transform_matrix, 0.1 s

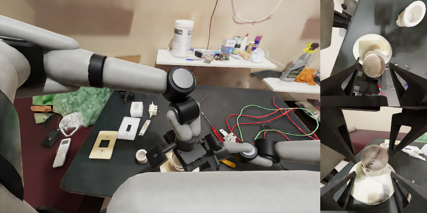R 242 -37 37, -19 95 -27, 98 20 1, 89. L 239 -11 81, -1 0 -100, 89 46 -1, 77. Base. Camera 66 60 487, 70 -1 -71, -1 -100 0
right matrix: -0.065 0.980 -0.187 0.242 0.259 0.197 0.946 -0.037 0.964 0.013 -0.266 0.037; gripper: 0.089
left matrix: -0.463 0.886 -0.012 0.239 0.886 0.463 0.003 -0.011 0.008 -0.010 -1.000 0.081; gripper: 0.077
base: 0.000 0.000 0.000

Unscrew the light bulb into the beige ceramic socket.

right matrix: -0.062 0.981 -0.184 0.240 0.279 0.194 0.940 -0.039 0.958 0.007 -0.285 0.031; gripper: 0.090
left matrix: -0.463 0.886 -0.012 0.239 0.886 0.463 0.003 -0.012 0.008 -0.010 -1.000 0.078; gripper: 0.071
